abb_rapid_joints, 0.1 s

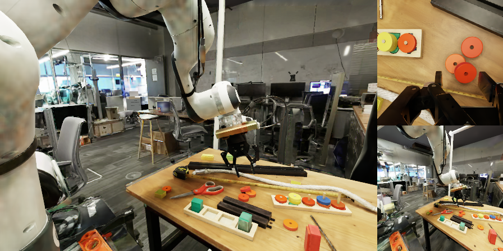R joints 16 41 -5 -101 -26 132 -6, 619 56 76, -5 -40 -92, -61 74 -29, 47. Camera 65 -299 395, 62 76 -21, 77 -64 -3
MoveAbsJ [15.9,41.5,-4.8,-101.4,-25.9,132.2,-5.9], vmax, fine, tool0;
g_MoveTo 47.5;

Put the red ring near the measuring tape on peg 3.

MoveAbsJ [17.2,42.2,-3.1,-102.9,-35.8,135.4,-17.0], vmax, fine, tool0;
g_MoveTo 46.9;
